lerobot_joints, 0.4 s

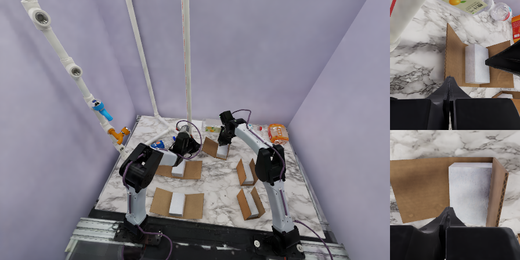R joints 25 137 125 -52 5 38, 494 -67 80, 42 11 -90, -20 -96 -21, 0. L joints -23 111 56 34 4 -43, 462 67 92, 82 -44 -38, -11 -76 64, 0. Camera -130 58 851, 68 4 -73, 7 -100 2
{"right_j1.pos": 24.8, "right_j2.pos": 137.2, "right_j3.pos": 124.9, "right_j4.pos": -51.7, "right_j5.pos": 4.8, "right_j6.pos": 37.5, "right_grip.pos": 0, "left_j1.pos": -22.9, "left_j2.pos": 111.3, "left_j3.pos": 55.7, "left_j4.pos": 33.6, "left_j5.pos": 4.5, "left_j6.pos": -42.7, "left_grip.pos": 0}

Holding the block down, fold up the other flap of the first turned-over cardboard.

{"right_j1.pos": 25.0, "right_j2.pos": 138.5, "right_j3.pos": 124.9, "right_j4.pos": -51.9, "right_j5.pos": 7.0, "right_j6.pos": 36.9, "right_grip.pos": 0, "left_j1.pos": -21.5, "left_j2.pos": 113.5, "left_j3.pos": 55.0, "left_j4.pos": 38.8, "left_j5.pos": 6.1, "left_j6.pos": -41.1, "left_grip.pos": 0}
